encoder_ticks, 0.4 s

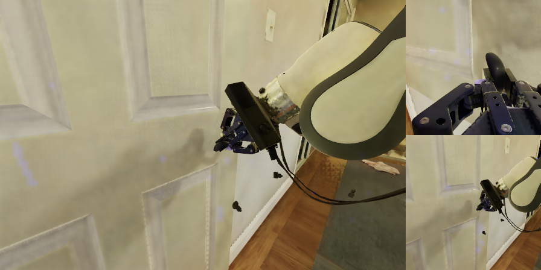R joints 15 31 -4 -122 16 200 92, 726 84 142, 72 2 -69, 69 -14 71, 20. Camera 470 448 314, 64 -70 -31, -74 -67 0
2214,2403,2000,655,2234,4323,3095,20

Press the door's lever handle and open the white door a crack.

2191,2395,2021,647,2225,4316,3091,0
